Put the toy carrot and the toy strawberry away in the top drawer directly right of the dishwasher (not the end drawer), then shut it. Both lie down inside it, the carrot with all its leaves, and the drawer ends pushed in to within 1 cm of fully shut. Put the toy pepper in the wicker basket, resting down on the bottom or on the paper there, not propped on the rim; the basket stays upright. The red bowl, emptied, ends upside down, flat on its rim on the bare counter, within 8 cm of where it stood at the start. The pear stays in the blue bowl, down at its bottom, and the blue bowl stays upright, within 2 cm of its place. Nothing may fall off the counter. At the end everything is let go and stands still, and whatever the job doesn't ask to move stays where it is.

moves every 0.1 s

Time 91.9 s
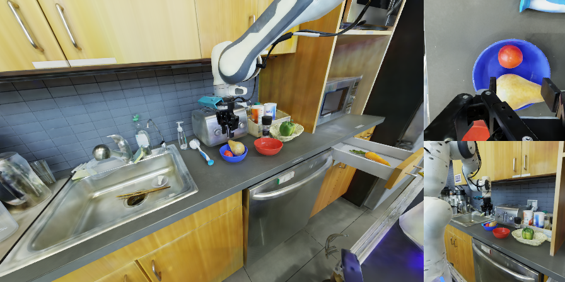C525 R512564394501600499450501587054e603454330

hold
hold
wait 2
R499515500500498501500
R498530499500495501500
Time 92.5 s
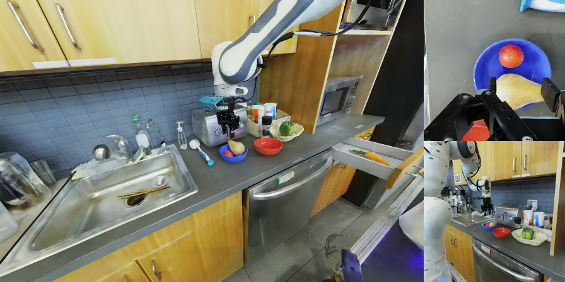C525 R512564394500600500450501587054e603454330

R498543499500493501500
R496552500500491500500
R495543502500493500500
R494541503500494501500
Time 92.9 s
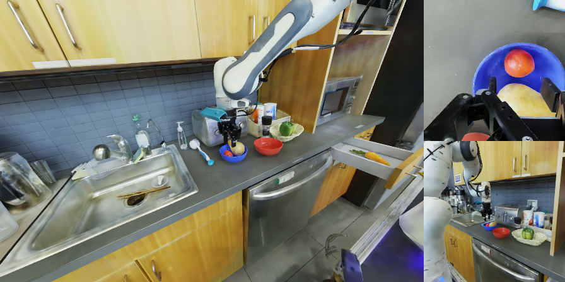C525 R513577393501600500446501584054e601456333

R493539504500495501500
R494537504500496501500
R494536504500497501500
R494531503
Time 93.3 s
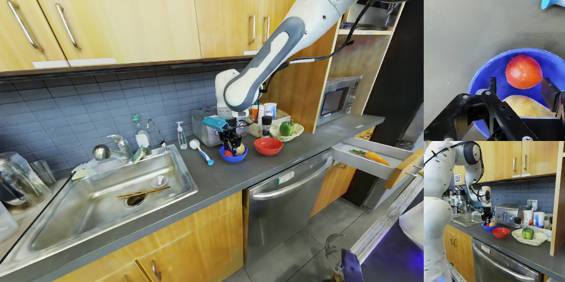C525 R513586393500600499445501583054e598459336

R493525503
R493517503
R493511503
R494507503
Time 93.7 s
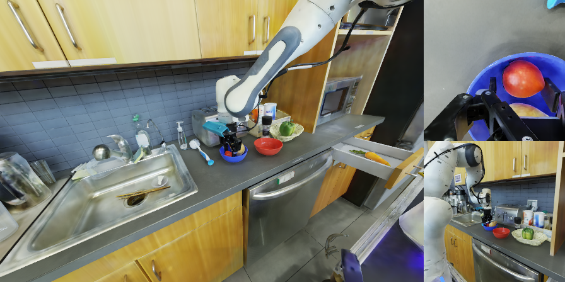C525 R513590393500600499444501583054e597461338

R494505503
R494504503
R495504503
R496502503500499500460
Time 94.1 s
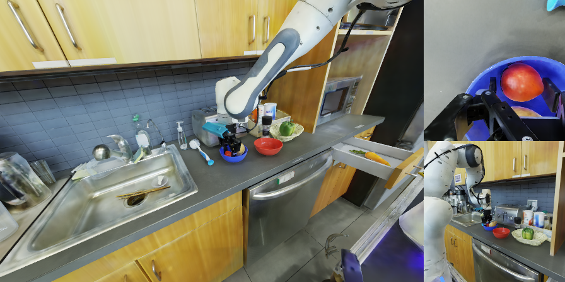C525 R512591393500600500443500582053e596462338

R497501503500499500460
R498500502500500500460
R499500501500500500460
R500500500500500499460
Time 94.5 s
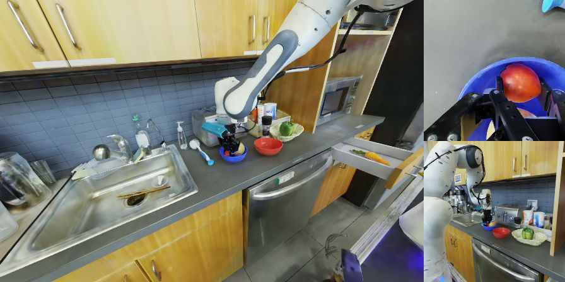C525 R511591394499600500443500582041e596462339

R501500499500500499460
R501500499500500499460
R502500498
R502500498
R502500499
R502500499
R502488498
R502477497
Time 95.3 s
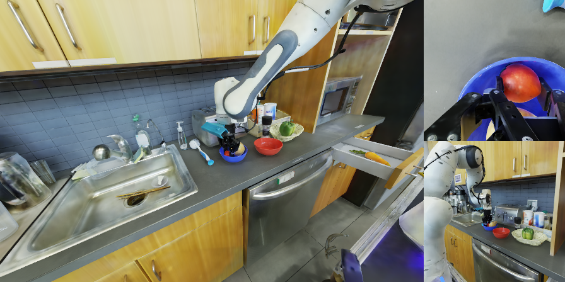C525 R511591394500600500443500582041e596462338

R501458495
R500441492
R500435488
R501436485
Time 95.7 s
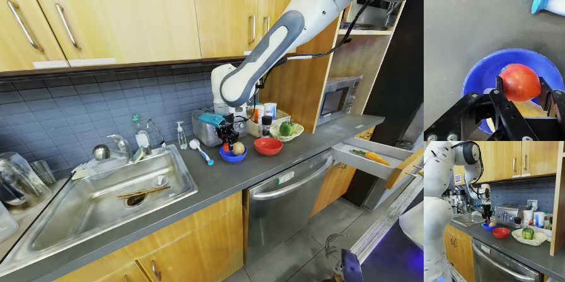C525 R510578394502600502442500582041e598458335

R502456486
R503474489498501502490
R503489491497501502490
R503497492497500502490
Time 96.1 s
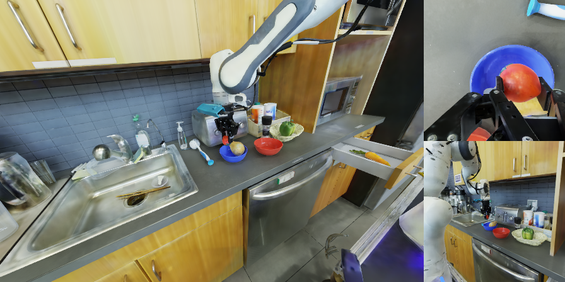C525 R510570392502600502443499582041e601455331

R503498492497500502490
R502498493497500502490
R503498494
R503497496
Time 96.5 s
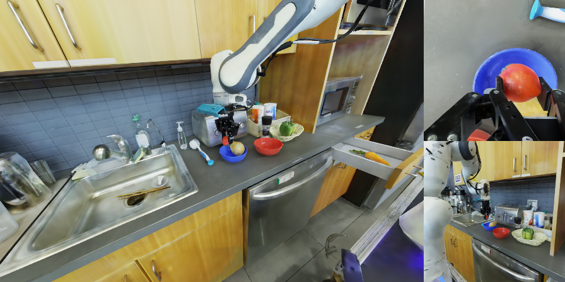C525 R510570391501600500443501582041e601455331

R503496497
R502496498
R501497499
hold
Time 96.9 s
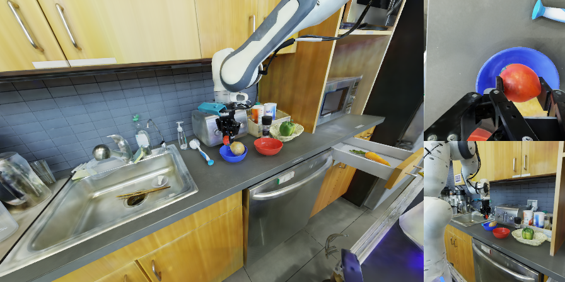C525 R511569390500600500443500582041e602454330

hold
R499502501
R499502501
R498501501
R498501501
R498501501
R498501501
R498501502
R498501501
R499501501
R499501501
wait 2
R515500503
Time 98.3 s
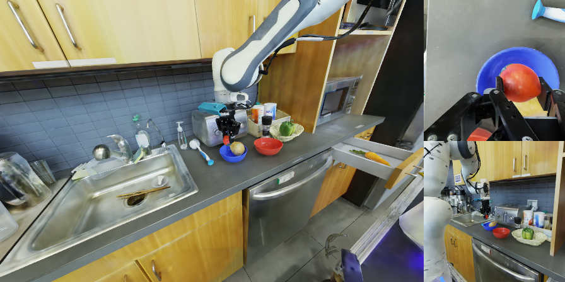C525 R511569390500600500443500582041e603454330

R530499505
R553497507
R570493507
R582489506501501501490
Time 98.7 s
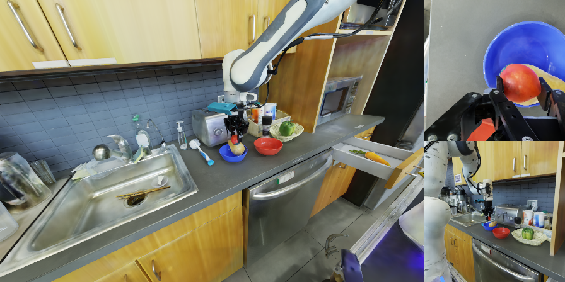C525 R524570394500600498443501582041e607451328

R586486504
R588486502
R587486500
R586487500501501501490
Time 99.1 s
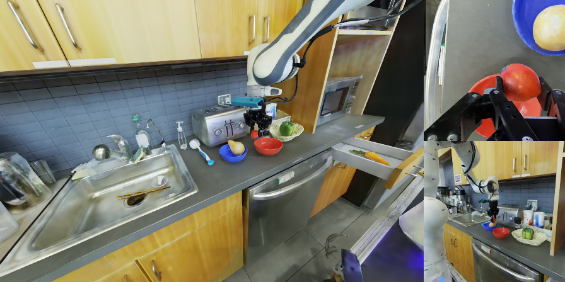C525 R545568397499600498444501583041e616446320

R584488500
R583489501
R582489501
R581489501
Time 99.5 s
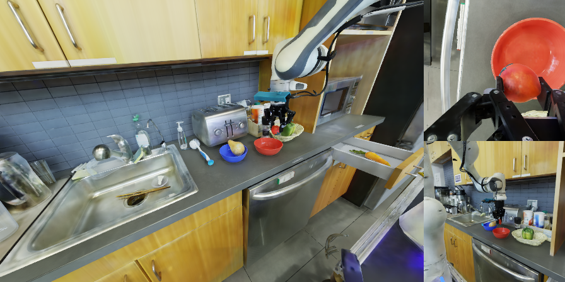C525 R573566400499600498445501584041e625443310

R580489501501500501490
R579489501
R578489501500500502490
R578490501
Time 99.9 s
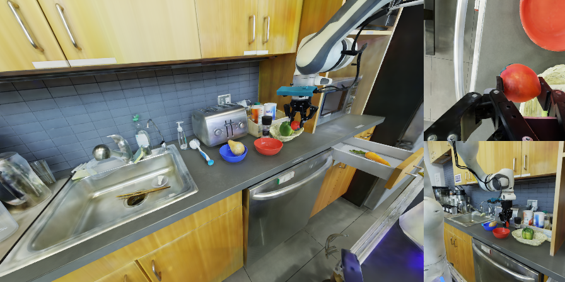C525 R598564403498600499446500584041e630442304

R578490501
R578492500499500501490
R578493500
R579496498
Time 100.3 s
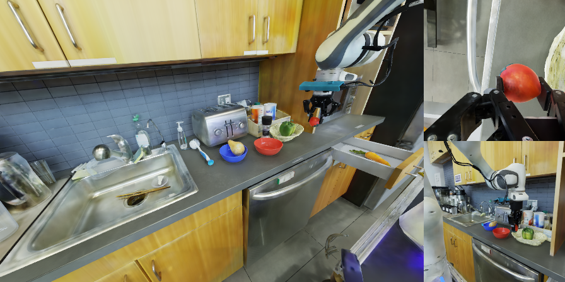C525 R621563406495600500447498585041e634442301

R579499497498499499490
R580504495498500498490
R580507495498501497490
R579514494498502497490
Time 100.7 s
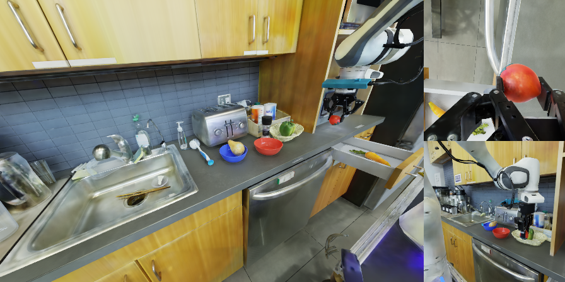C525 R645564405494600500449497586041e637442301

R578519494498503496490
R577526494499503496490
R577532494499503496490
R575536493499504495490
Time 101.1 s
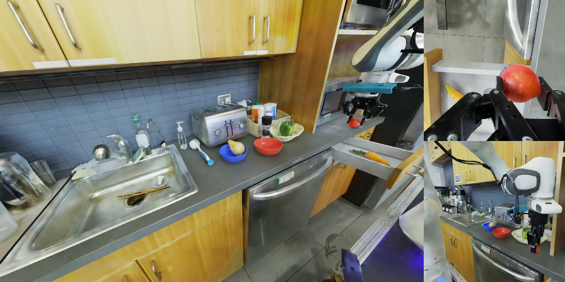C525 R667571402496600501454497589041e639442306

R573539492499504495490
R563543493498504496490
R554546495498503497490
R540550500499502498490
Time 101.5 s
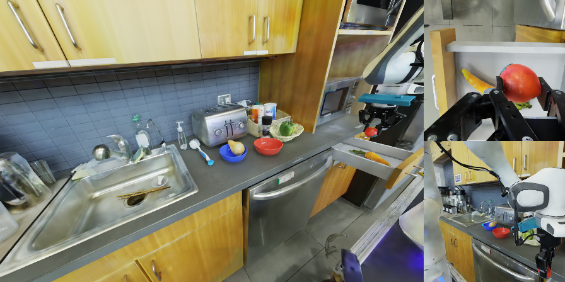C525 R685583398498600501458498591041e642444317

R531553503
R521556505
R514557506
R509558507
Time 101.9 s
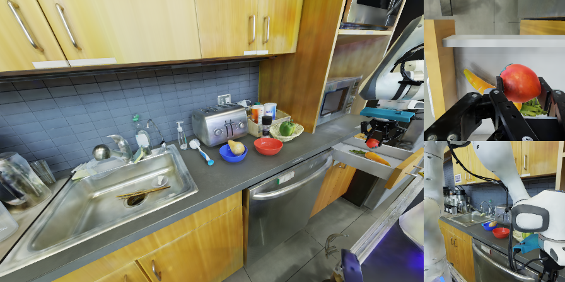C525 R690598397499600502459498591041e644449331

R507559508
R506555508
R506552508
R505542509
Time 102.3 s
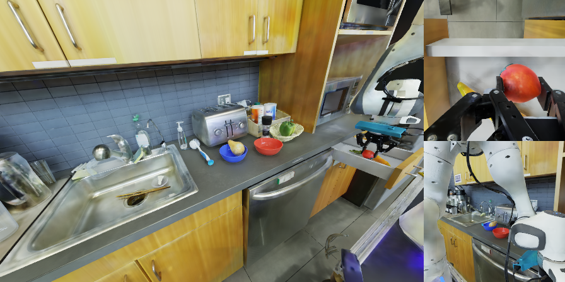C525 R690614397500600500459500591041e647457344

R505534510
R504521510
R504512510
R503505509
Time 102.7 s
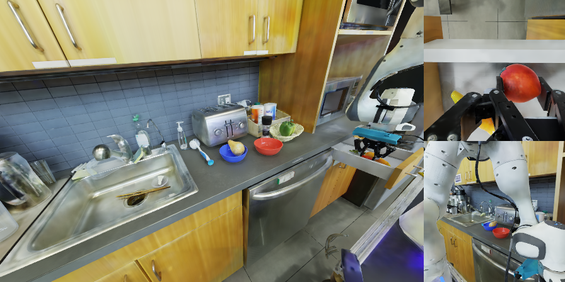C525 R691620397500600500459500591041e649461349

R502501509
R502500508
R501500507
R501501506
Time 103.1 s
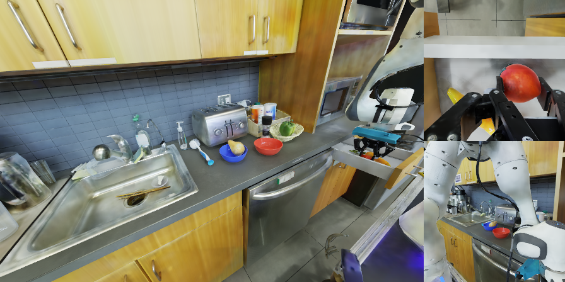C525 R691620399500600500459500591041e650462350

R500502503
R500502501
hold
hold
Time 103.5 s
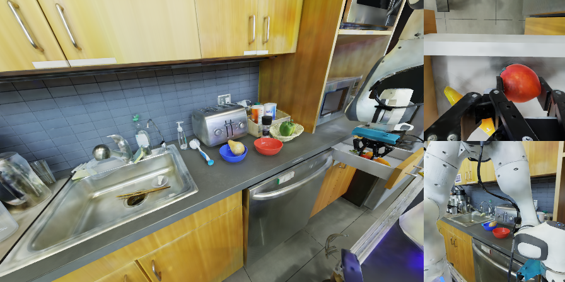C525 R691621399500600500458500591041e650462350

hold
hold
hold
R499499500499500500516
R499499500499500500516
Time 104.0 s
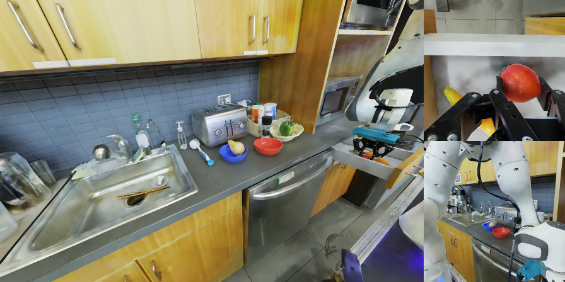C525 R691621399500600500458500591043e650462350

R499499500499500500516
R499499499499500500511
hold
hold
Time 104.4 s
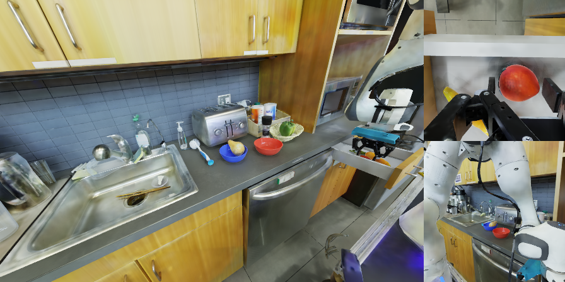C525 R691621399500600500458500591057e650462351

hold
hold
hold
hold
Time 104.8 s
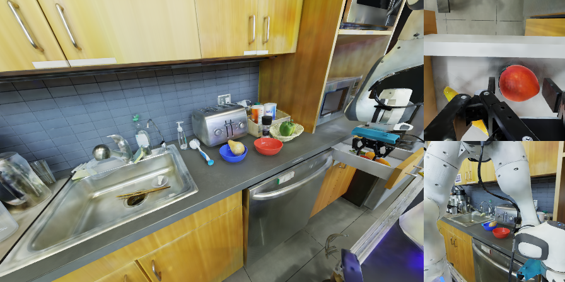C525 R691621399500600500458500591057e649462351

hold
hold
R500486500
R500472500
R500450498499500504500
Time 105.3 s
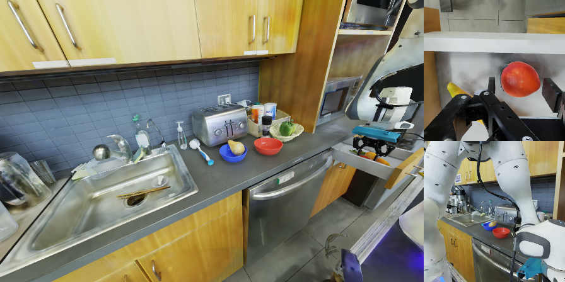C525 R692618399500600498458502591057e648461348

R500432496498500507500
R513435480498501510485
R527444466498501511485
R540466451498501510469
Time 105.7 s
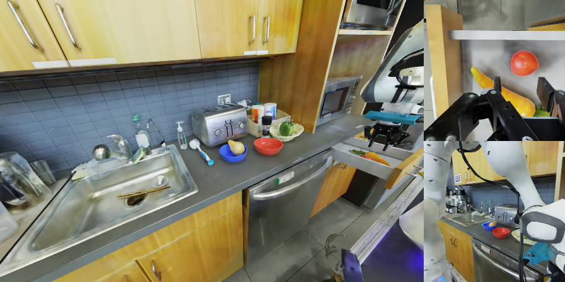C525 R697601394491599495459501591044e648453337

R549483444498499509479
R552496442498498509465
R552501444497497508470
R548511446500497507473
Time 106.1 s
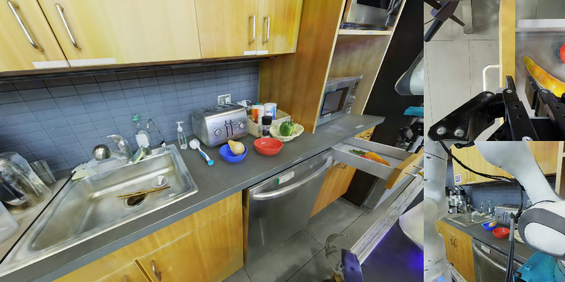C525 R712598375483598492461501592014e654452331

R546522447502497506482
R535540456507498506491
R525553465511500507500
R515562484516501508500
